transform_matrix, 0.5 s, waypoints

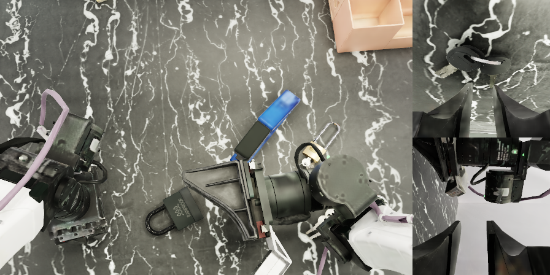R 246 16 139, -8 100 0, 1 1 100, 28. L 206 183 17, -3 2 -100, 16 -99 -2, 20. Camera 160 10 750, 24 -3 -97, -10 -100 1
right matrix: -0.996 0.007 -0.085 0.246 -0.085 0.005 0.996 0.016 0.008 1.000 -0.005 0.139; gripper: 0.028
left matrix: 0.987 0.157 -0.032 0.206 0.158 -0.987 0.020 0.183 -0.029 -0.025 -0.999 0.017; gripper: 0.020

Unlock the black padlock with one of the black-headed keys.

right matrix: -0.996 0.007 -0.085 0.246 -0.085 0.005 0.996 0.016 0.007 1.000 -0.005 0.139; gripper: 0.027
left matrix: 0.991 0.137 -0.008 0.215 0.137 -0.991 0.005 0.174 -0.008 -0.006 -1.000 0.022
